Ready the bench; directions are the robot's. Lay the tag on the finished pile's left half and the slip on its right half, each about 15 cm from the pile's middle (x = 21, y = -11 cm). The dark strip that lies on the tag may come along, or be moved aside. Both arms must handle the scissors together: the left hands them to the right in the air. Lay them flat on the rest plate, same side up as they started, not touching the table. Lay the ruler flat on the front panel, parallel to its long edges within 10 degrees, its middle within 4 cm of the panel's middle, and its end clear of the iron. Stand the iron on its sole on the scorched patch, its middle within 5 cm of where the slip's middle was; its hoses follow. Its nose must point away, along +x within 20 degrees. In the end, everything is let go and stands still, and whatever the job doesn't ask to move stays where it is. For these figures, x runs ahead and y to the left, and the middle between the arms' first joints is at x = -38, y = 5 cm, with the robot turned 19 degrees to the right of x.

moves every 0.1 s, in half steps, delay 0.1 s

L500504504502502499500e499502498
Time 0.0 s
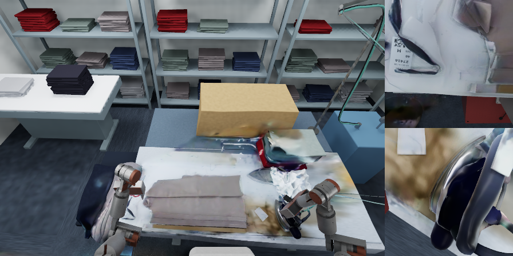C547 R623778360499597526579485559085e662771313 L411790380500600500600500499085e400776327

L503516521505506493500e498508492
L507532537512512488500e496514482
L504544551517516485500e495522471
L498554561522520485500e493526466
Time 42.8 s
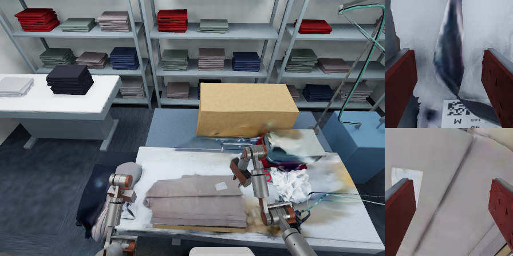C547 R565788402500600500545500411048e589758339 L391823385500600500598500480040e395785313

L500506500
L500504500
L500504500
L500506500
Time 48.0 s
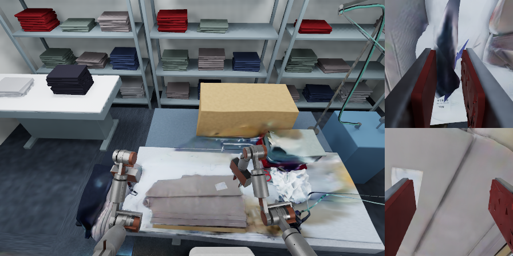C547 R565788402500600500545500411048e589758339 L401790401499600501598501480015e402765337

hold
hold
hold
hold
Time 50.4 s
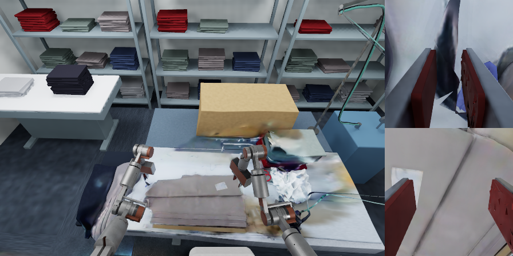C547 R565788402500600500545500411048e589758339 L416815429499600499597501477015e407749349

L503504505e501496502
hold
hold
hold
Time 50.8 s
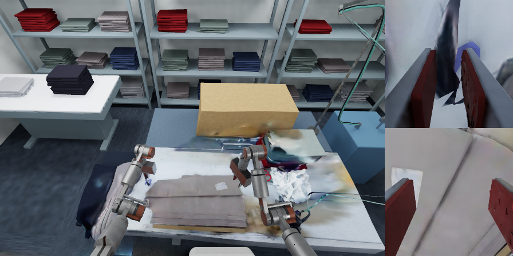C547 R565788402500600500545500411048e589758339 L417816430499600499597501477015e408747350

hold
hold
L500512500
L500522500
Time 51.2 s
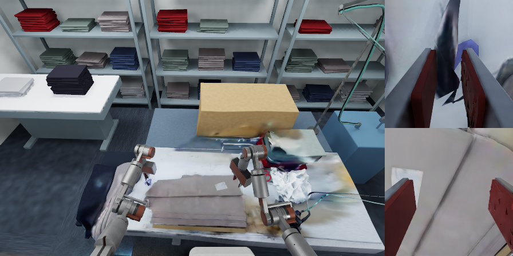C547 R565788402500600500545500411048e589758339 L417816430499600500597501478015e408747350

L498522501
L498522501
L501516502
L500512500
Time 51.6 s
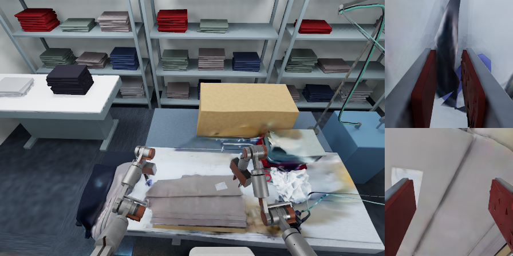C547 R565788402500600500545500411048e589758339 L417820430499600500598501478015e408748349

L502506499502500499536e500508496
L500502500502500499536
L500502500500500500517
L500500500
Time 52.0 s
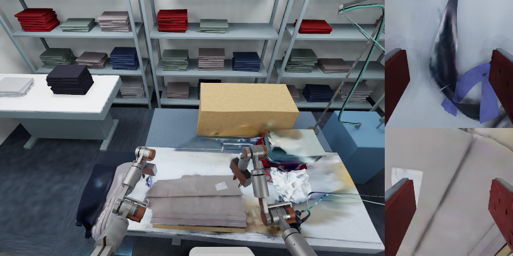C547 R565788402500600500545500411048e589758339 L417821430500600501597500478050e408749349

hold
hold
L498478496
L497456493
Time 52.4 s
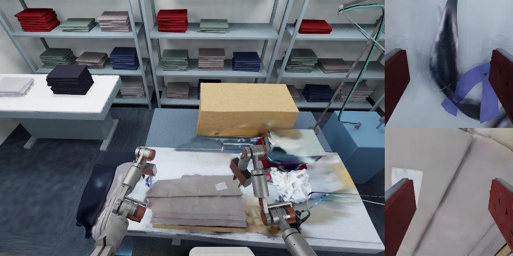C547 R565788402500600500545500411048e589758339 L417820430500600500597500477050e407749348

L489448477500502500500
L484442461
L482452462498502501500
L485462469500504500500
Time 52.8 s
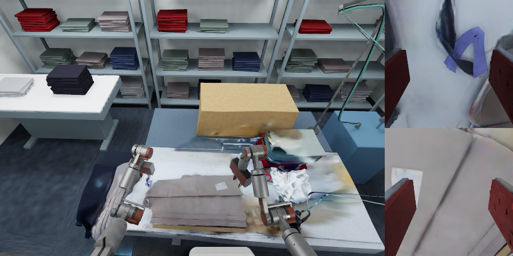C547 R565788402500600500545500411048e589758339 L415807424499600501597501476050e404753346

L492480484
L497498495
hold
hold
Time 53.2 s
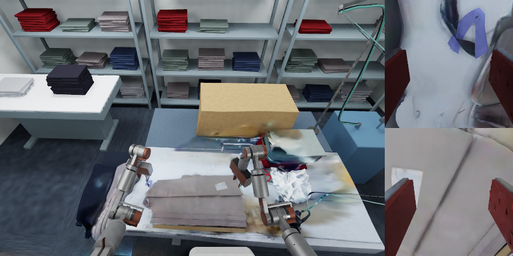C547 R565788402500600500545500411048e589758339 L414805422500600501597501475050e403755344

hold
L500504496e503506496
L497512479500504500500e503526483
L491524458501508497500e505552464
L482534435501508497500e508572447
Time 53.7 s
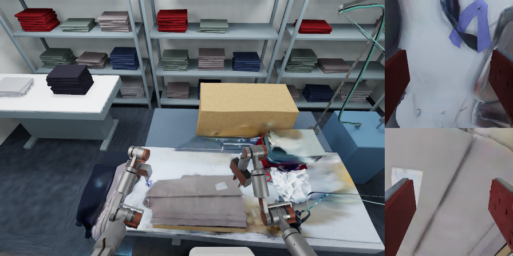C547 R565788402500600500545500411048e589758339 L412807417500600502596500472050e403761340

L470542414501506497500e509584431
L457544396e511588417
L445544380e511586408
L436540371498496501500e512578404
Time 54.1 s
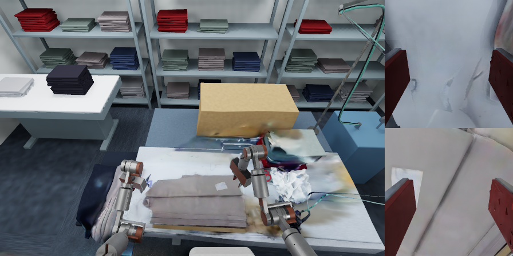C547 R565788402500600500545500411048e589758339 L403815396502600503595499468050e405778324

L435534369496492502500e511566408
L444526378497490504500e511552417
L458516403497492504500e508538434
L474510441e503520461
